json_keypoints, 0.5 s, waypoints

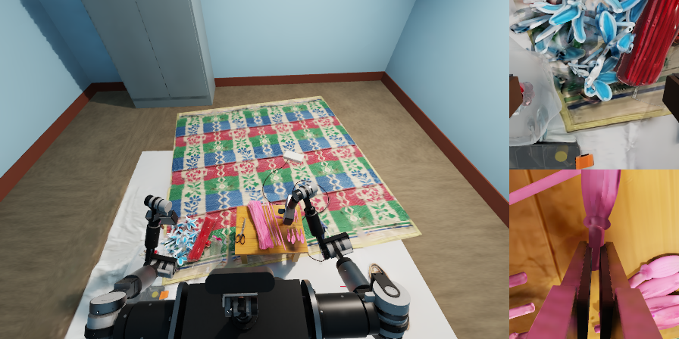R 508 -210 299, 12 9 -99, 97 -24 10, 4. L 489 468 281, 1 0 -100, -4 -100 0, 74. Camera -81 -42 1432, 65 0 -76, -3 -100 -3
{"right": {"points": [493.4, -221.4, 417.2, 496.7, -207.5, 297.5, 519.8, -213.2, 299.8]}, "left": {"points": [488.4, 467.4, 400.8, 487.5, 420.9, 280.6, 491.2, 514.8, 281.0]}}

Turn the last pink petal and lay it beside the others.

{"right": {"points": [465.0, -216.2, 417.0, 473.8, -210.7, 297.0, 489.5, -197.7, 300.5]}}
